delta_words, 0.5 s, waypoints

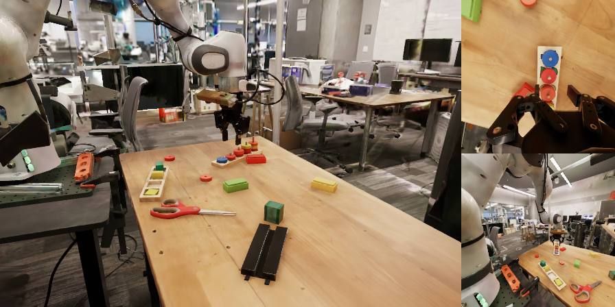R 3 314 1014, 0 100 1, -74 -1 67, 52. Camera 389, 0 34 94, 100 0 0

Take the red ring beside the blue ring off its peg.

R left 4 down 49 near 7 tipaway 0 close 1
